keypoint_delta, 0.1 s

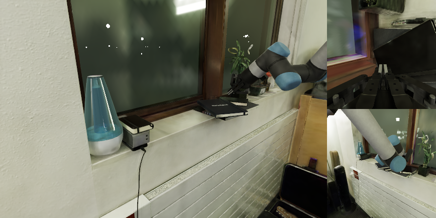R 344 215 961, -45 71 54, 45 70 -55, 1. Camera 288, -1 30 95, 100 2 0

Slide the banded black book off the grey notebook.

R497502503503503498499496503
